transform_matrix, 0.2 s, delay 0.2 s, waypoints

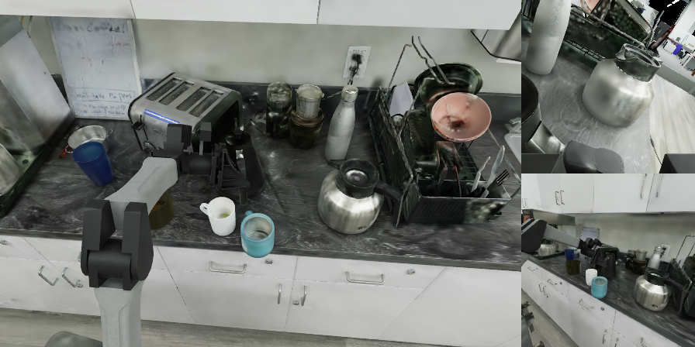R 505 -84 313, 32 -93 -18, -82 -37 44, 21. Camera -2 -255 944, 65 16 -74, 24 -97 0
matrix: 0.476 -0.819 0.320 0.505 -0.006 -0.368 -0.930 -0.084 0.879 0.441 -0.180 0.313; gripper: 0.021

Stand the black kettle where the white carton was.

matrix: 0.432 -0.844 0.318 0.506 -0.006 -0.355 -0.935 -0.084 0.902 0.402 -0.159 0.337; gripper: 0.000
